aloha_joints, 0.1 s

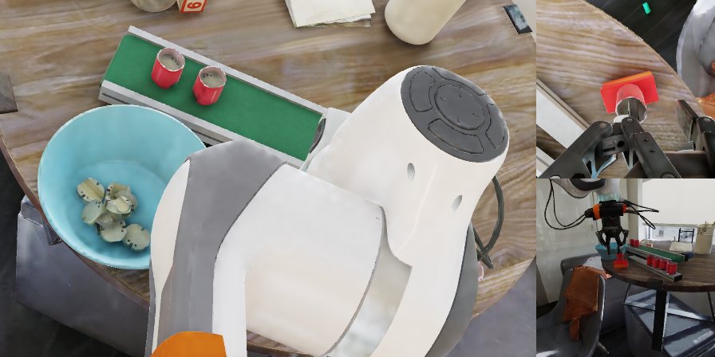R joints -6 -3 -20 -118 -1 116 -48, 487 -237 70, 0 -1 -100, -41 91 -1, 42. Camera 298 0 711, 40 -34 -85, -14 -94 31
[-0.107, -0.060, -0.342, -2.054, -0.017, 2.024, -0.844, 0.47]

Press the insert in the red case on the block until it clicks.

[-0.108, -0.059, -0.344, -2.070, -0.012, 2.039, -0.851, 0.46]
